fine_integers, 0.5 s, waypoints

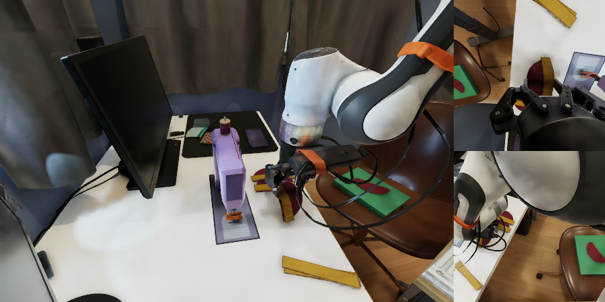R 366 362 64, 0 -1 -100, 22 97 -1, 69. Camera 98 691 460, 74 -39 -55, -48 -88 -2
36553,36203,6441,3550,31156,-125,6938

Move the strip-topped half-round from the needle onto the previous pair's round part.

45118,32090,9011,-6510,30749,34,5870
